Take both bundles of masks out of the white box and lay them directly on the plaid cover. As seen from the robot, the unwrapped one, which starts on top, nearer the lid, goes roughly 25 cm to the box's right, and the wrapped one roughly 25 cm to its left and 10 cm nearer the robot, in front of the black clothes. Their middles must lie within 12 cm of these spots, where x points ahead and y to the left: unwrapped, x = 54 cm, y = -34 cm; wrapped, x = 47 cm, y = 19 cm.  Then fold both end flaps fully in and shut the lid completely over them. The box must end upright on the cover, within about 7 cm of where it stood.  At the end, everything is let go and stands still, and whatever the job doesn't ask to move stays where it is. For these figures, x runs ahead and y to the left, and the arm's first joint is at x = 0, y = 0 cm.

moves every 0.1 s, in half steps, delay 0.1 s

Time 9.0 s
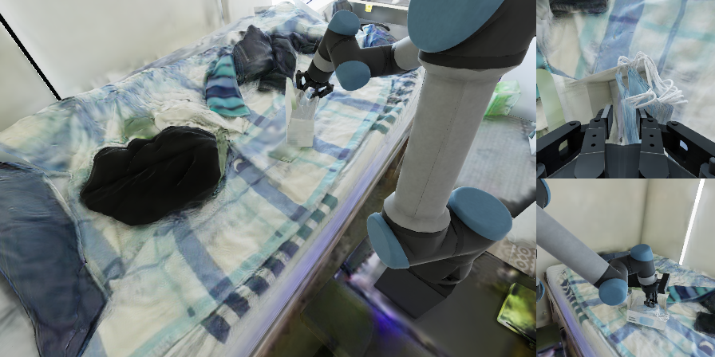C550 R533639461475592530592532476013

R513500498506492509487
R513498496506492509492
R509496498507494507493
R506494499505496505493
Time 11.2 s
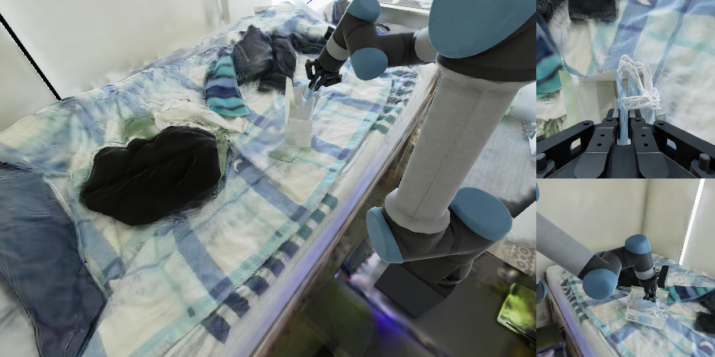C550 R538623459469590532591538481007

R543370500
R535396501
R526420501
R516446501
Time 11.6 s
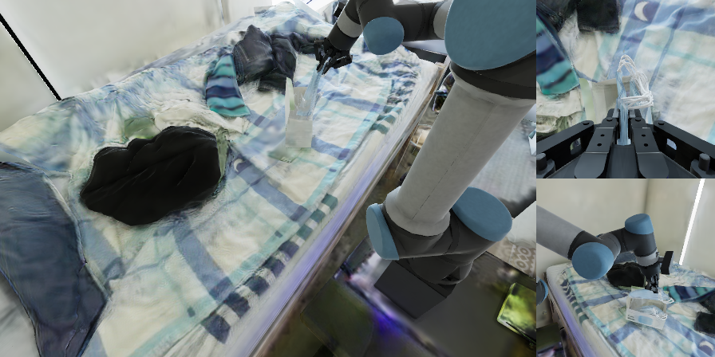C550 R543610459469590532591538481007

R510466502
R504480503
R502488502
R502494502
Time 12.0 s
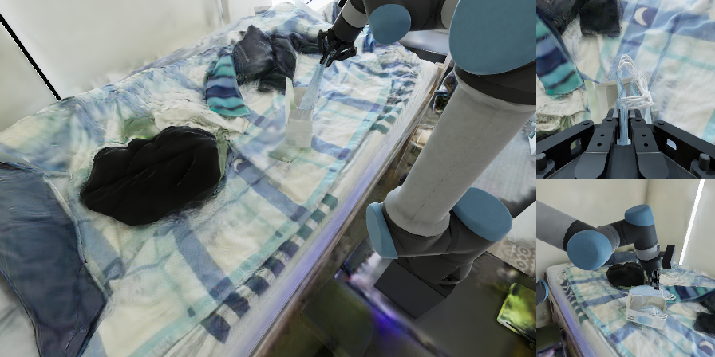C550 R544606459469590532591538481007

R500496502
hold
hold
hold
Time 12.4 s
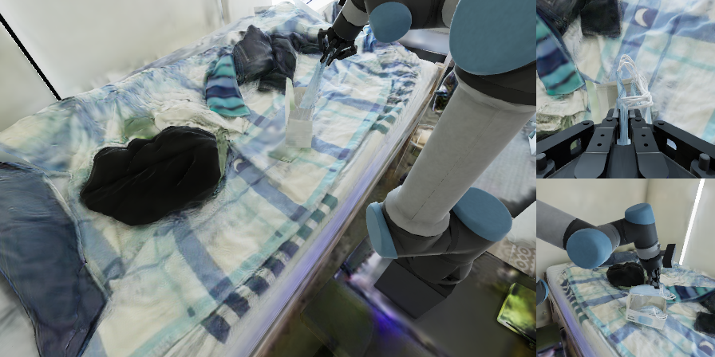C550 R544605459469590532591538481007

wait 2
R511504508497500506493
R521504518494500511493
R553508543488500528493
R581514565481502543493
R616518592474502562493
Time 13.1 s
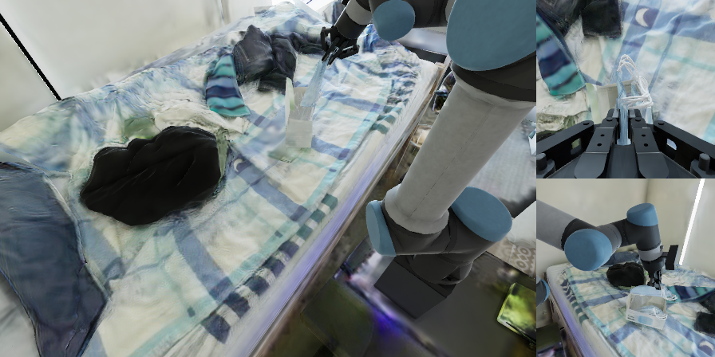C550 R548605462463588530588543480007

R643520614469502577493
R659532627464504591493
R666544632462504599493
R652578619470506582493
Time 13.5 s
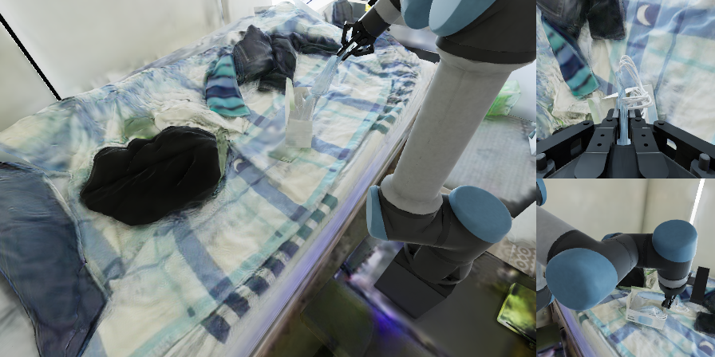C550 R564608475437575518570566472007

R636610606477506563493
R606646582486504540493
R582674561491502523493
R559688544496502511493
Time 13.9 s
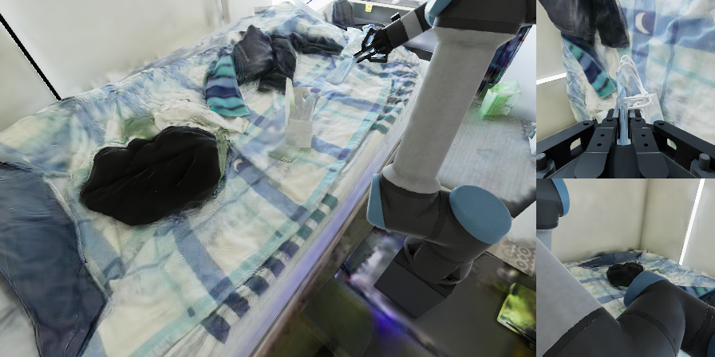C550 R579621488420559513552578465007

R544694533
R532678523
R525660517
R517634509
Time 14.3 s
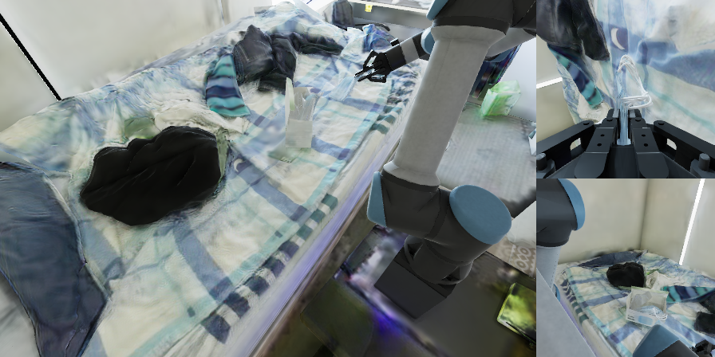C550 R584642492419557513550579464007

R509612504
R506588499
R503572496
R501552496
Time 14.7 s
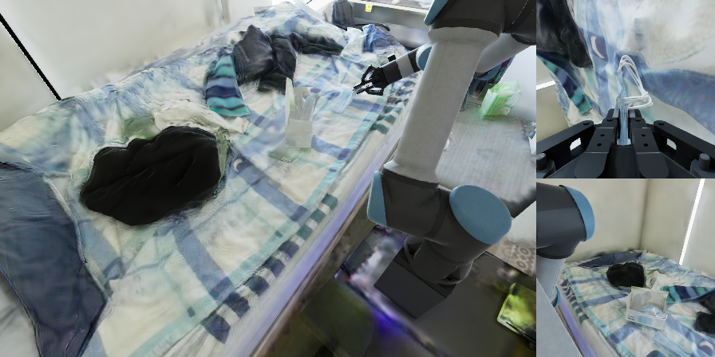C550 R586654493419557513550579464007

R499536496
R499526496
R499518494
R499514494
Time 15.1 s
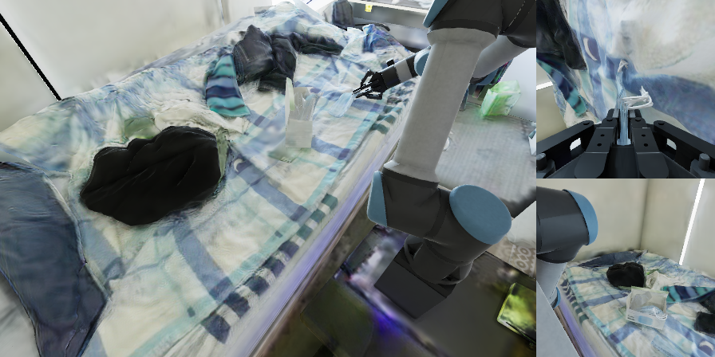C550 R586657493419557513550579464007

R499510494
R499508496
R500504498
hold
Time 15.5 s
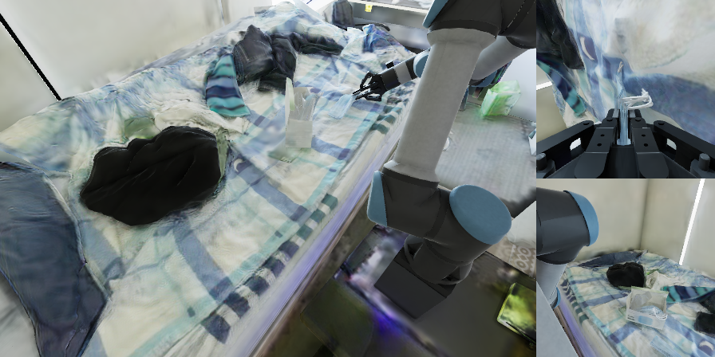C550 R586659492419557513550579464007

hold
hold
R500498500500500500529
R500498500500500500529
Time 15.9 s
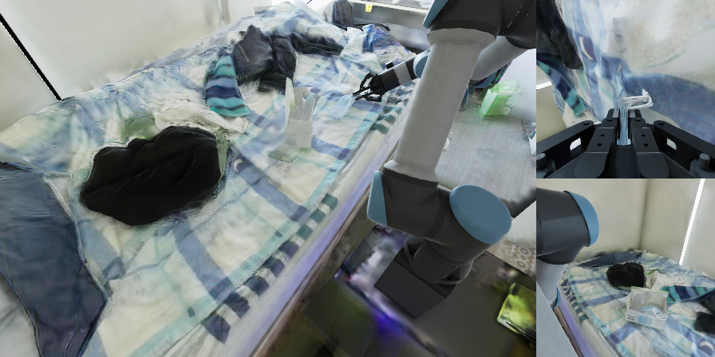C550 R586659492419557513550579464007

R500498500500500500529
R500498502500500500529
R500498502500500500520
hold
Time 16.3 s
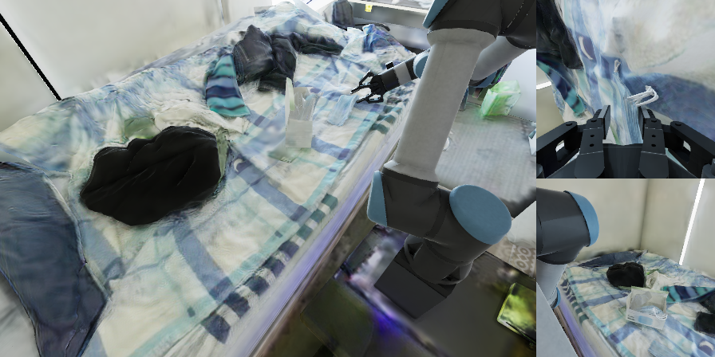C550 R586659492419557513550579464034

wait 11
R515496497
R527494495
R542472486
R549452479
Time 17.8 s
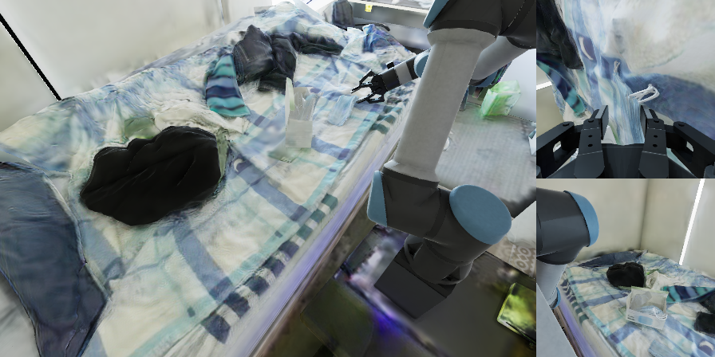C550 R587659492419557513549579463036

R525408466
R499370455
R463340440
R435324424
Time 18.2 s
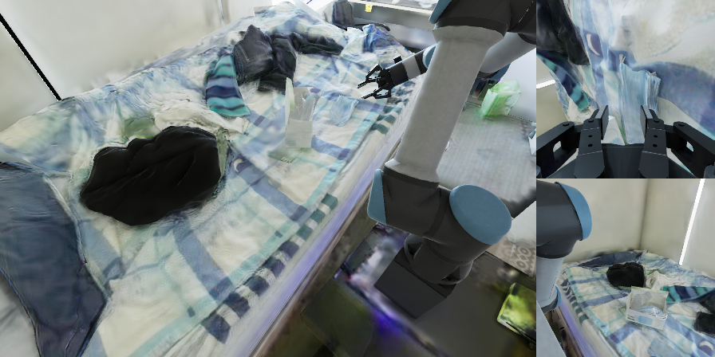C550 R589648488419557513549579463036

R405338402505490487500
R380358385507480473500
R359398366510470459500
R345432353512464449500
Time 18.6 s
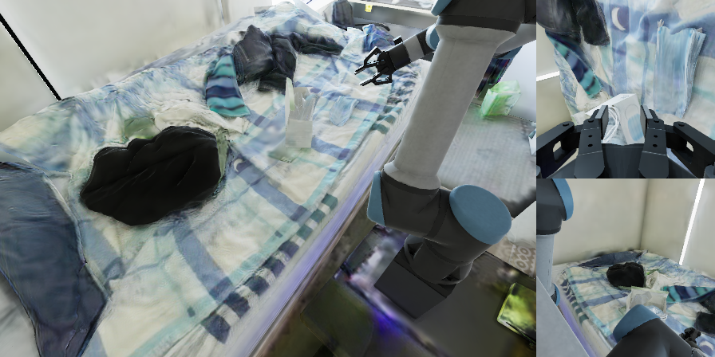C550 R578629477422562510556576468036

R342458351515462446500
R343476353515462444500
R363486369514466450500
R380490385513470456500
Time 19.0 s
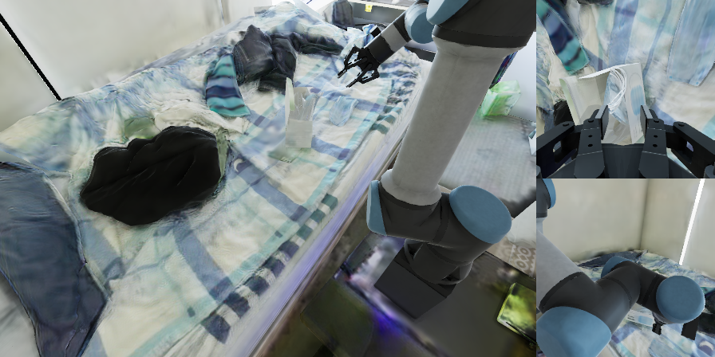C550 R558624460437577502576563482036

R409494411511476465500
R432494434507482475500
R457496457505488485500
R475498473502494490500
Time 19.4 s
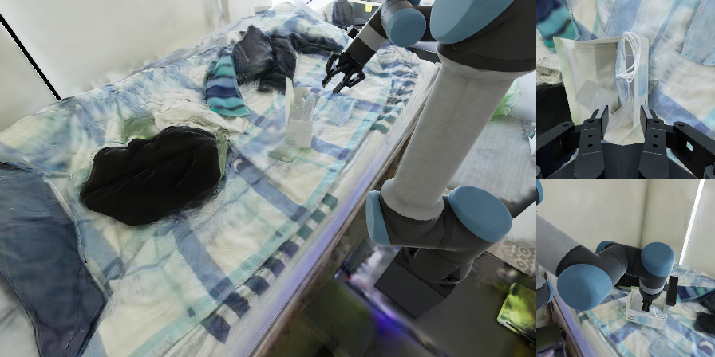C550 R548623451447585500584553491036

R487498485501496494500
R494500491
R497500493
R501500496
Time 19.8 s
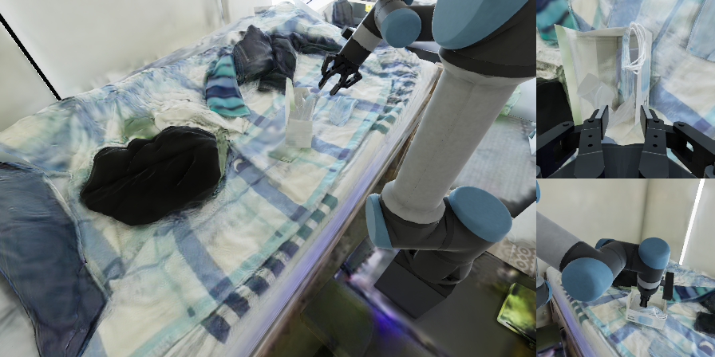C550 R546623448450586499586550493036

hold
hold
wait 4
R498510508510502502500
R495518513518502503500
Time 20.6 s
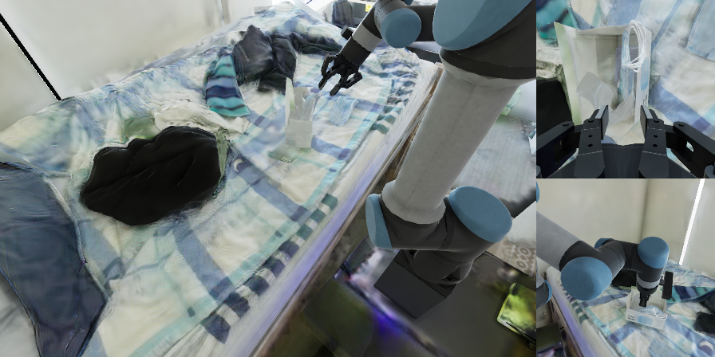C550 R546623448450587500587550494036

R490540531538504505500
R483558544555504509500
R479566545555504509500
R473568542549504508500
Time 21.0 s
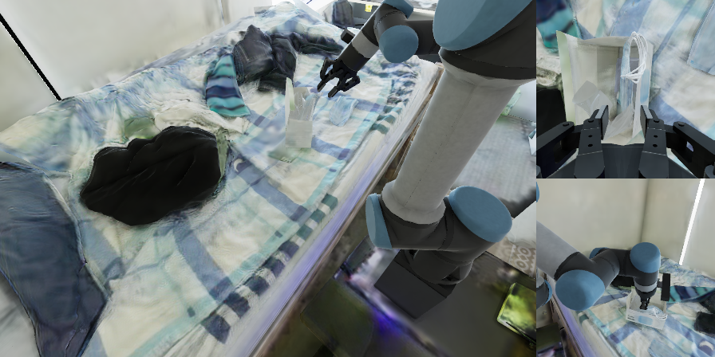C550 R545628452448584515585552501036

R469566535534502505500
R466564528520502504500
R463564523510500502500
R459564521
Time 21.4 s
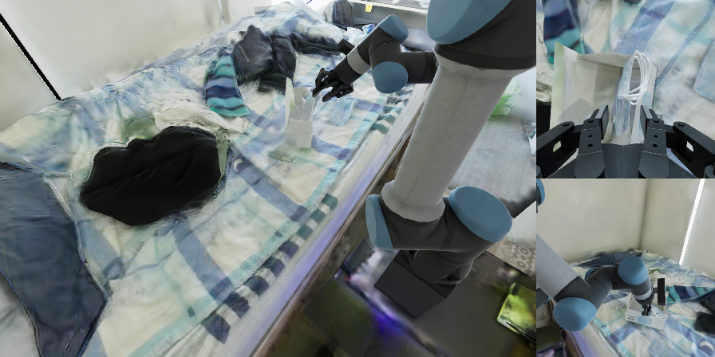C550 R542635456447580527584553508036

R464556515
R469550512
R478536508
R487524506
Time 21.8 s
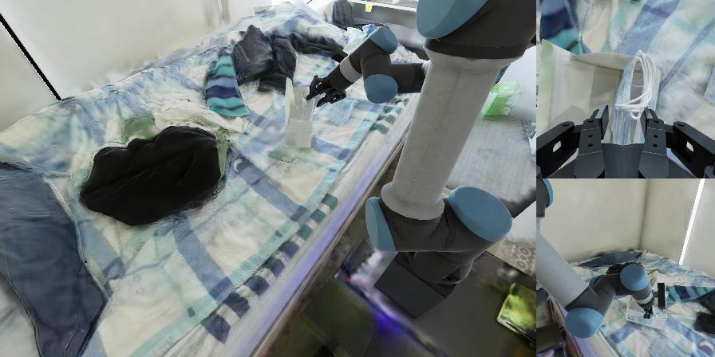C550 R538641458447580528584553509036

R491514504
R495508503
R497506504
R497504504
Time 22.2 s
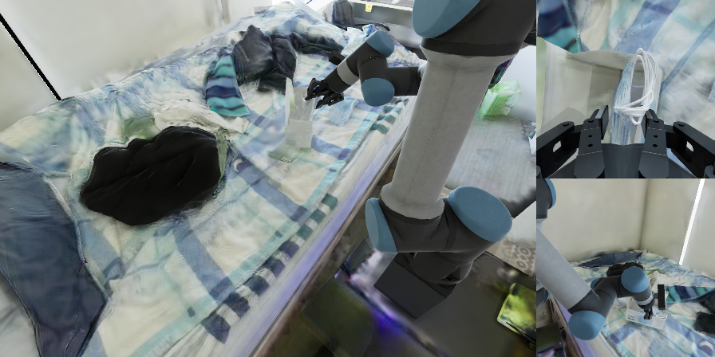C550 R537643458447580527584553509036

R497504504
hold
hold
hold
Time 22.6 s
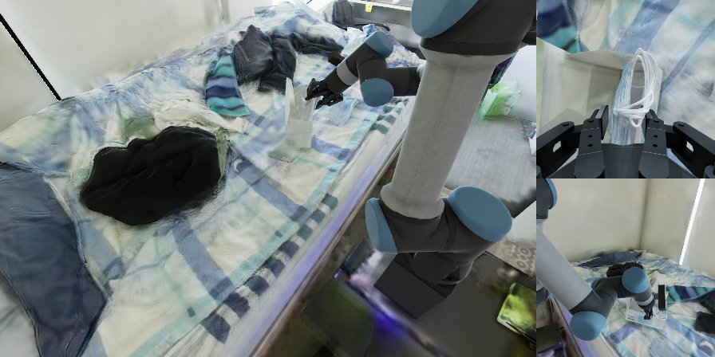C550 R536643458447580527584553508036

hold
hold
hold
R502498498500500500464
R502498498500500500464
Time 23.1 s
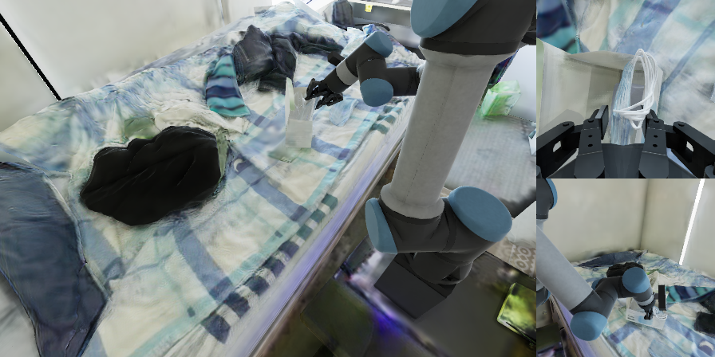C550 R536643459447580527584553508036

R502498498500500500464
hold
R500498498500500500477
R500500498500500500490
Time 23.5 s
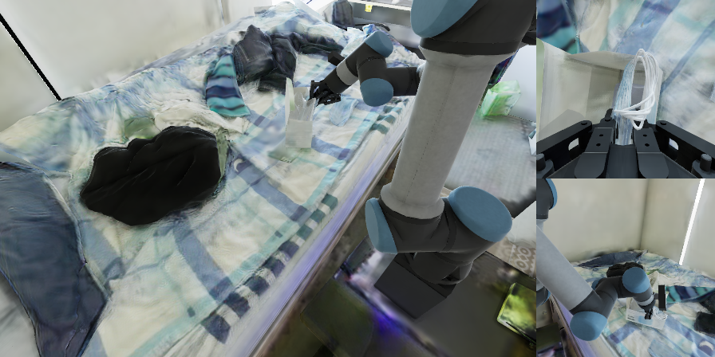C550 R537643459447580527584553508010

R500500498500500500490
R500500498500500500491
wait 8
R500488500
R500476498
R501452496
R503432494
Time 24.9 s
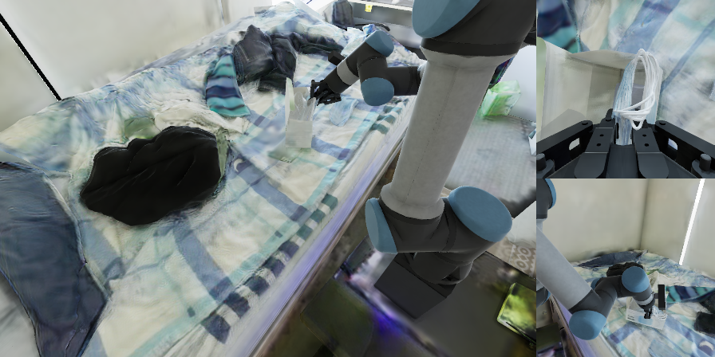C550 R537642458447580527584553508009

R505402495
R507378497
R515358497
R524344494
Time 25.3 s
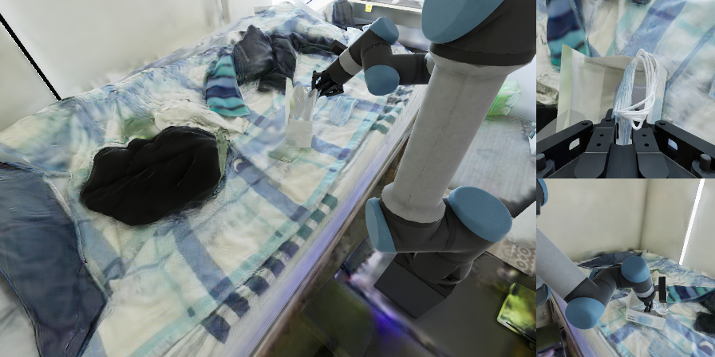C550 R537633457447580527584553508009

R551346492
R572350486
R580370485
R582386486
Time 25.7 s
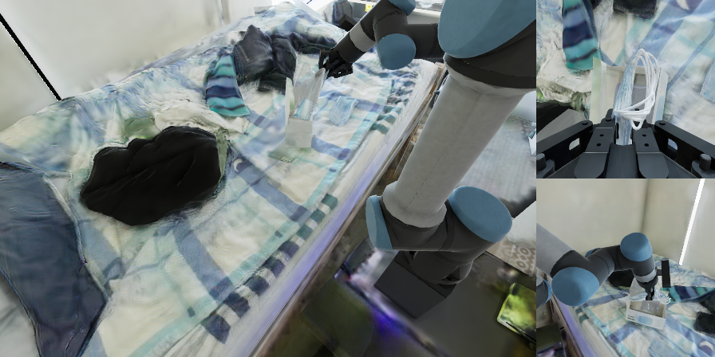C550 R544613456447580527584553508009

R567412489
R553434492
R534456494
R519472498
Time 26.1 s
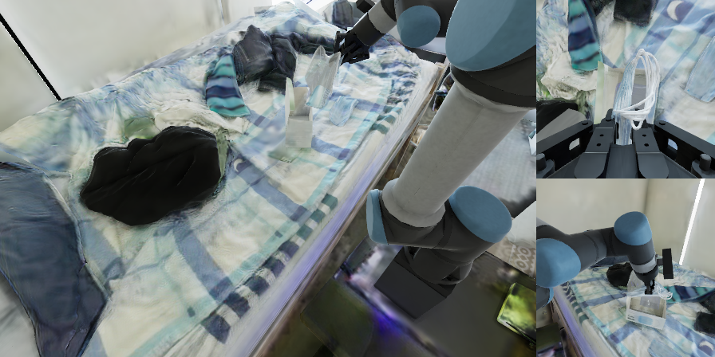C550 R551604454447580527584553508009

R510482500
R504488501
R502492502
R502494502
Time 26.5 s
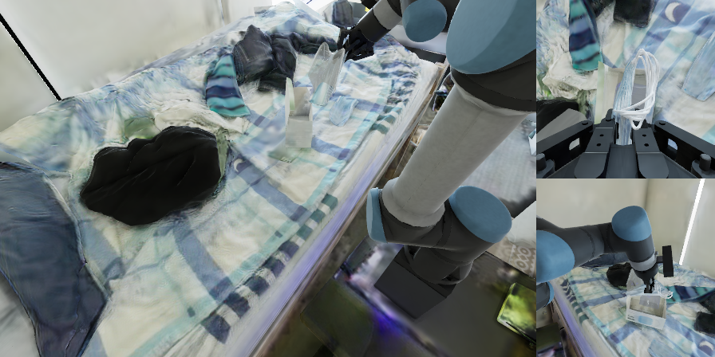C550 R552602454447580527584553508009

R501494504
R502496502
hold
hold
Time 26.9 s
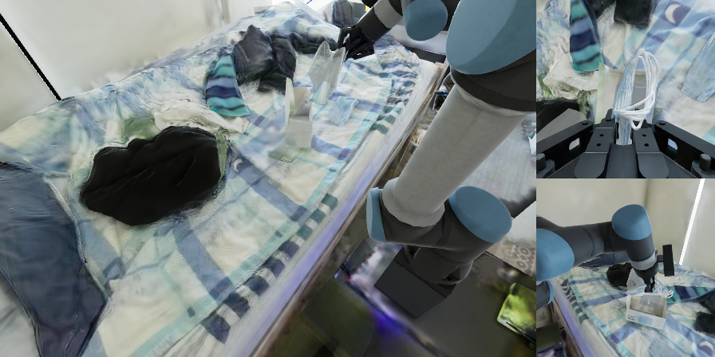C550 R553601454447580527584553508009

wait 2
R490502488500504500491
R482502476500508500491
R460504443500518502491
R440506411502526502491
R415508373503538505491
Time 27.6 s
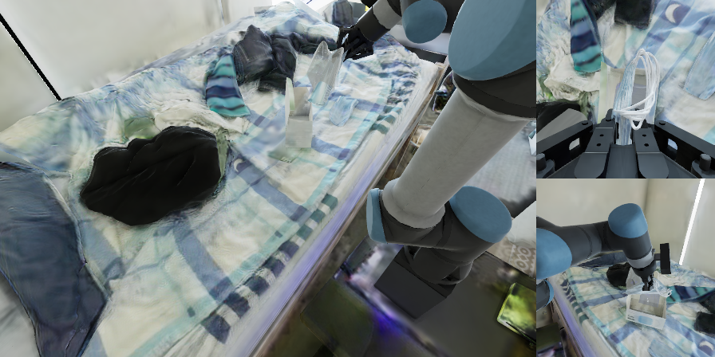C550 R551601452447580529584553506009

R396510345503546505491
R383510326505552505491
R377512315505556505491
R377510309505558507491
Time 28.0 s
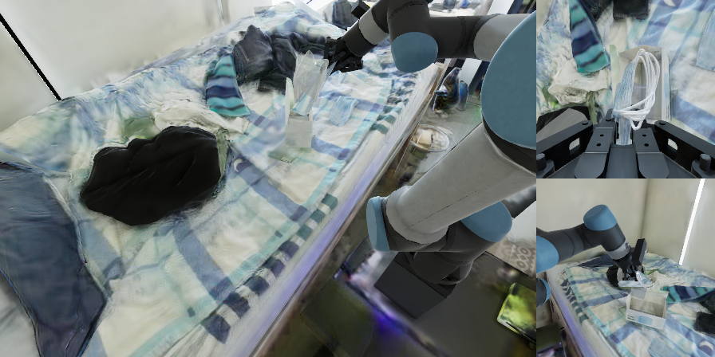C550 R537601432453579541583555490009

R375510306505558507491
R377510307507558507491
R377510305507558507491
R377516307507564507491
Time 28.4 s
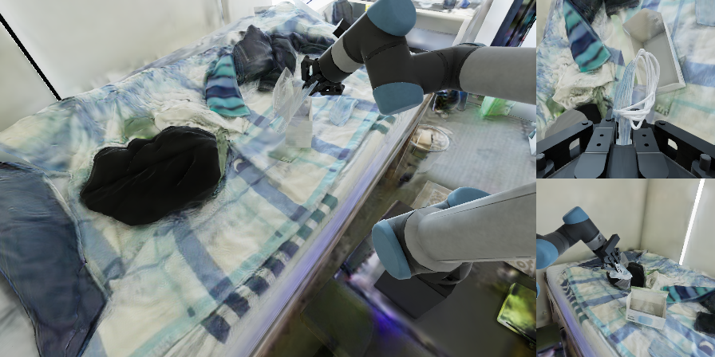C550 R522602410463577552577556471009

R379524307508568510491
R388556323507558507491
R399584340507546507491
R419622372507528505491
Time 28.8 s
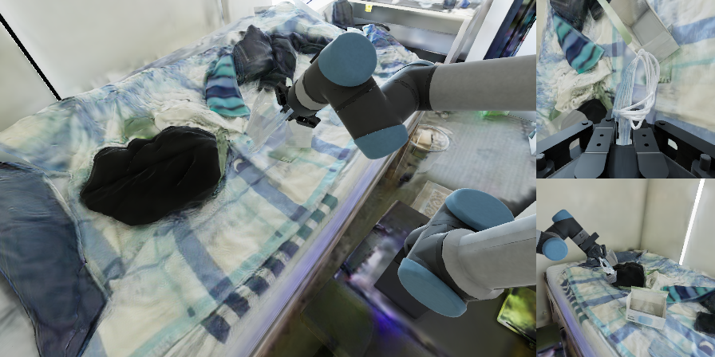C550 R507607388476575561566559454009

R438654402506516503491
R457670428504508501491
R471678450
R483660464
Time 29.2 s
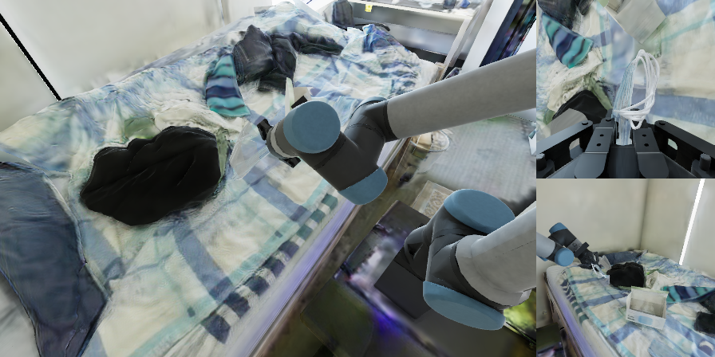C550 R500621377479573564562561451009

R491640474
R498614481
R500594488
R504576493
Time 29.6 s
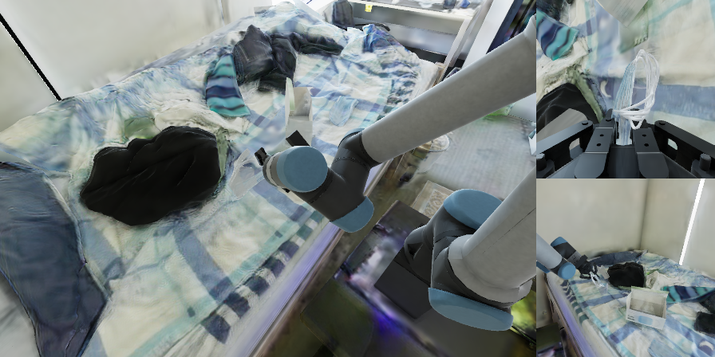C550 R498638374479573565562561451009

R505564495
R505546497
R505532497
R505520497
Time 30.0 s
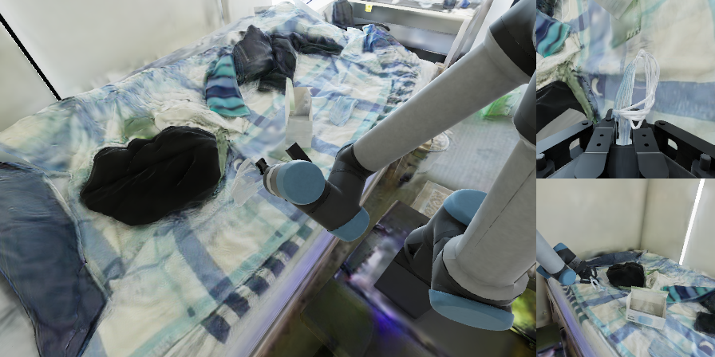C550 R498645374479573565562561451009

R505514497
R505510497
R505508497
R505504497
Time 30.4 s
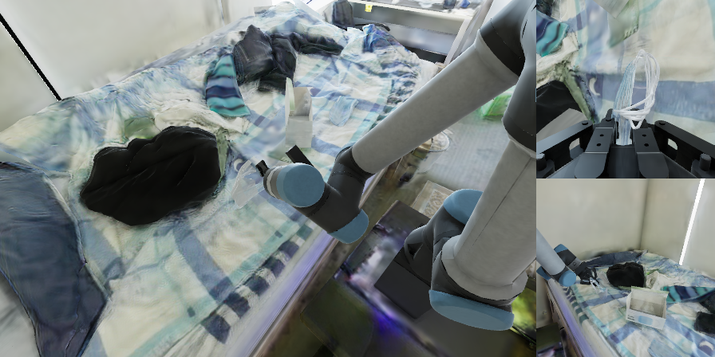C550 R498647374479573565562561451009

hold
hold
hold
hold
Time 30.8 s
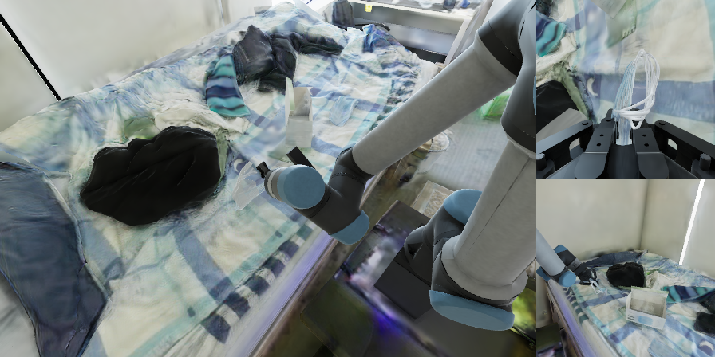C550 R498648373480573565562561451009

R498498502500500500527
R498498502500500500527
R498498502500500500527
R498496502500500502527
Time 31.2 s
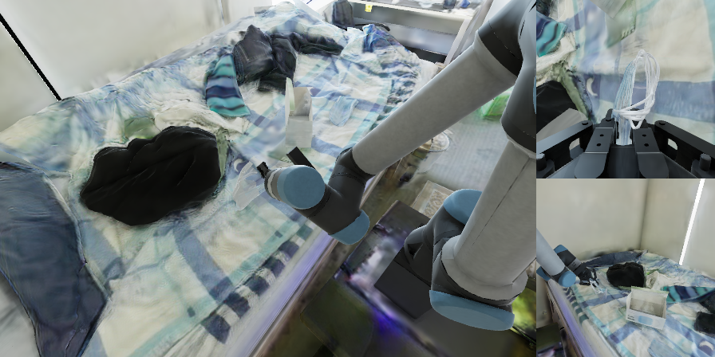C550 R499648373480574565562561451018

R498496502500500502518
R498496502
hold
hold
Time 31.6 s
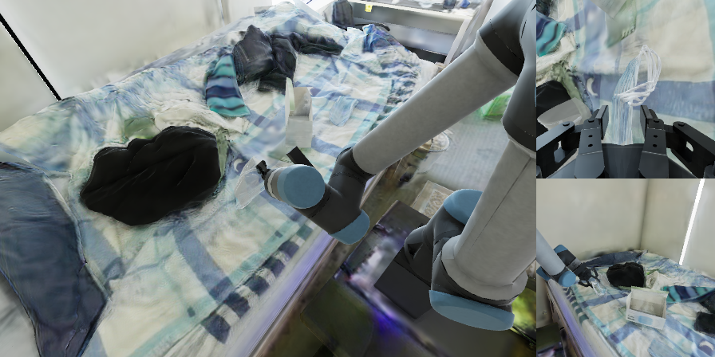C550 R498647373480574565562561450036

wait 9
R504490491
R506480481
R514452458
R523428437
R541412476
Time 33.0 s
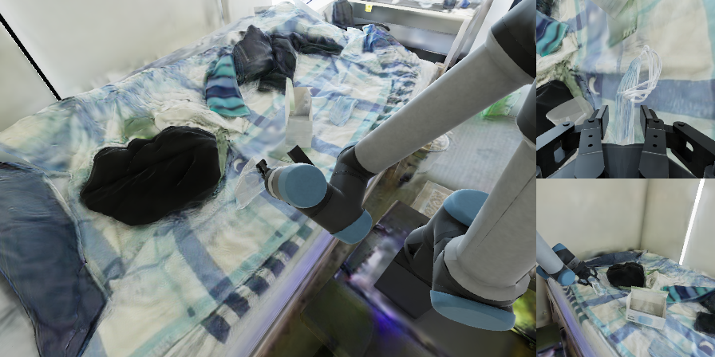C550 R499645371479573565562561451036

R557402519
R571404575
R581410616
R586424643499494496500
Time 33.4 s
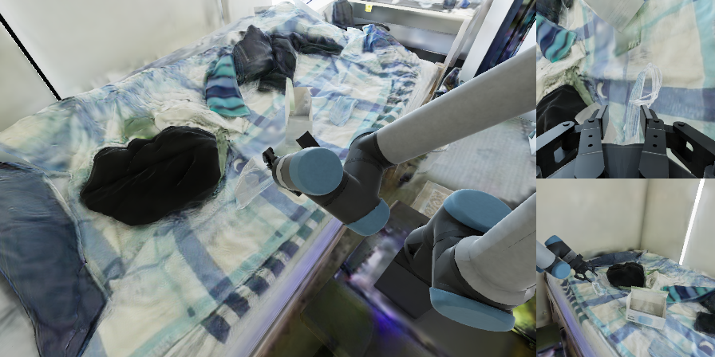C550 R505631374479573565562561451036

R589436660499488496500
R588460662496458487500
R586482662494432480500
R583502657490410476500
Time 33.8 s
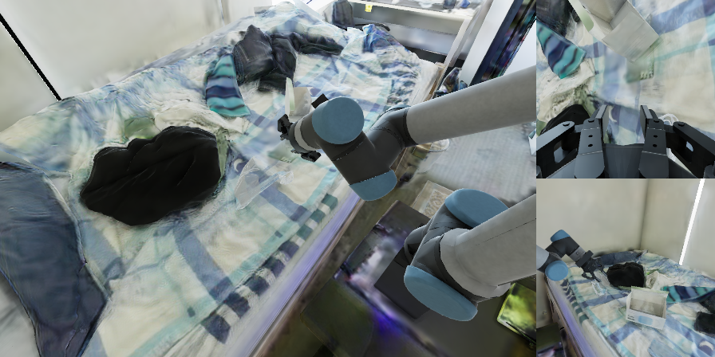C550 R515624394475575561568558456036

R580514652489396471500
R571520634491400474500
R566520623490406478500
R552514598493424482500
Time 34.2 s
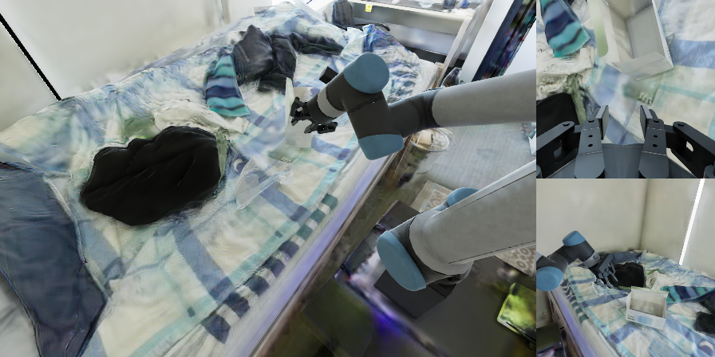C550 R524626411463581545587547485036

R541512573494442489500
R526508546495462493500
R515506527497478495500
R508506514498488498500
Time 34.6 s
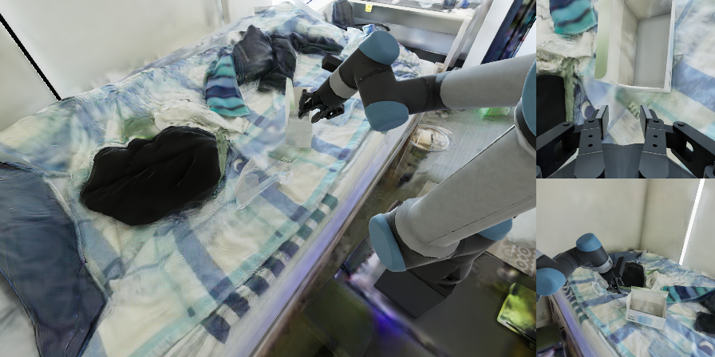C550 R528627419458584535590543503036

R503506507
R502504502
R502504500
hold
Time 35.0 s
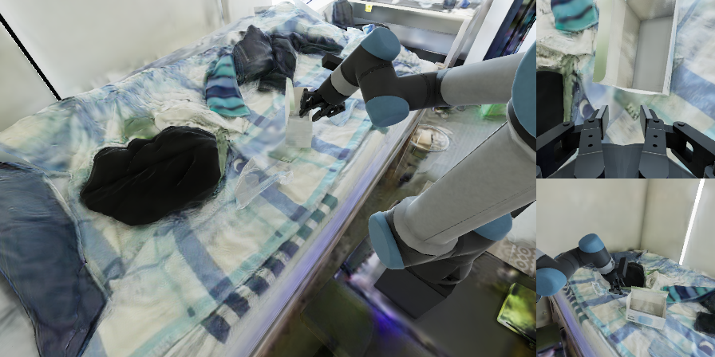C550 R529627420458584533590542507036

hold
hold
hold
hold
R496512501487500502464
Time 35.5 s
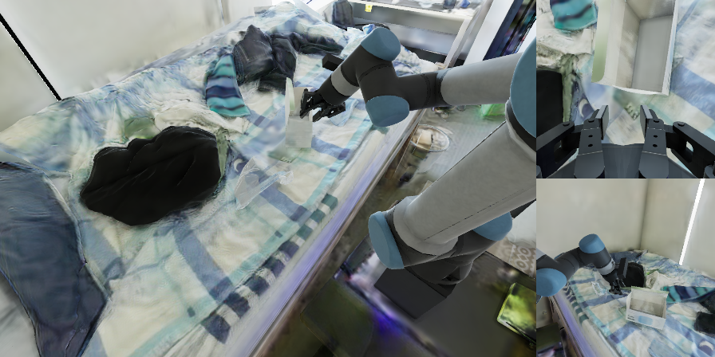C550 R529628420458584533590542507036

R493524503475500505464
R489544504452500507464
R486558508435500510490
R489552516441500509478
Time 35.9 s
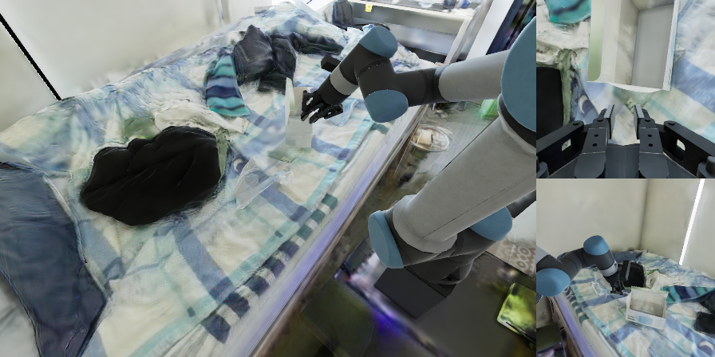C550 R528630420457587525590544503015

R491540523454500507493
R496524532473500505500
R499514538485500503500
R502508543493500503500
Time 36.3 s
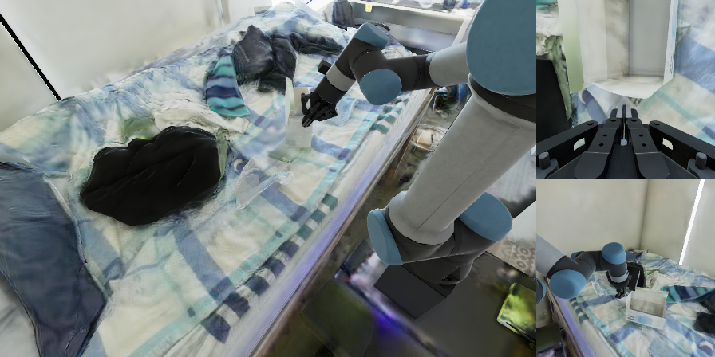C550 R527636423454588505588547493001

R503506545
R503506545
R503510545
R504514544
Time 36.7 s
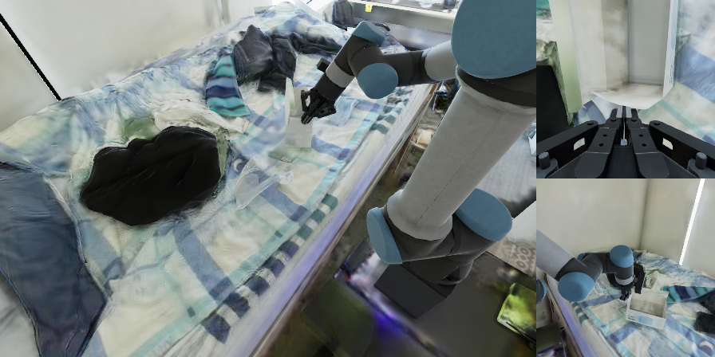C550 R527637428453588504588547492001

R504518542
R502526539
R503534537
R502540533
